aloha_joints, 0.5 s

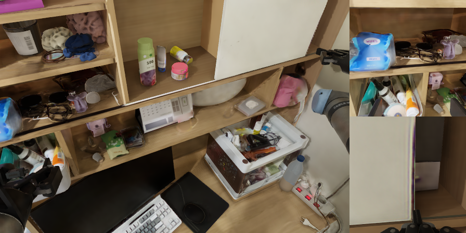R joints -132 -105 -91 2 126 -8, 543 -776 720, 98 -10 -18, -11 -99 0, 0. L joints -80 -56 -128 -15 72 6, 460 169 703, 94 -14 -31, -15 -99 -1, 87. Camera 55 19 1109, 68 -32 -66, -43 -90 0
[-1.389, -0.980, -2.230, -0.264, 1.264, 0.104, 1.00, -2.312, -1.824, -1.589, 0.043, 2.200, -0.140, 0.00]

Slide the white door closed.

[-1.389, -0.980, -2.230, -0.264, 1.264, 0.104, 1.00, -2.361, -1.894, -1.501, 0.027, 2.244, -0.145, 0.00]
